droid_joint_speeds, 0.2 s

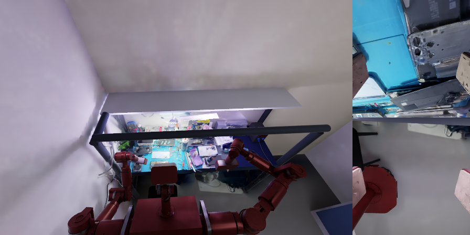R joints 32 34 13 -110 92 101 53, 334 -413 147, 1 -1 -100, 2 -100 1, 74. L joints 5 99 88 88 6 -121 13, 480 230 58, 29 -6 -95, 23 97 1, 74. Camera -62 -35 1186, 68 -4 -73, -6 -100 0

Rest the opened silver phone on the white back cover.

[0.00, 0.00, 0.00, 0.00, 0.00, 0.00, 0.00, 0.00, -0.05, -0.06, 0.23, -0.11, -0.61, 0.03, 0.76, 0.00]
